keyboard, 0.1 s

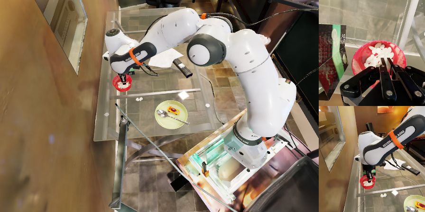R -217 845 695, -1 100 -2, 26 -2 -97, 9. Camera 898, 0 85 53, 100 0 0

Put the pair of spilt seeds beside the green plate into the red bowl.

> z26
